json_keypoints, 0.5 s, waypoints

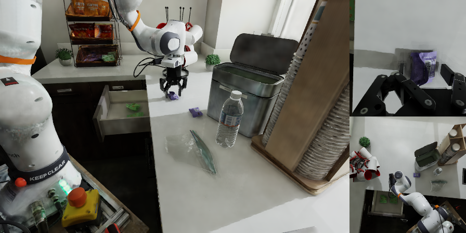R 598 -12 11, -3 1 -100, 86 -51 -3, 72. Camera -58 -498 411, 68 49 -54, 60 -80 2
{"arm": {"points": [601.5, -13.2, 131.4, 558.7, 11.0, 12.8, 637.7, -35.5, 10.2]}}

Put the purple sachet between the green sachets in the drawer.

{"arm": {"points": [597.8, -13.0, 131.8, 559.0, 11.4, 11.8, 637.4, -36.6, 11.9]}}
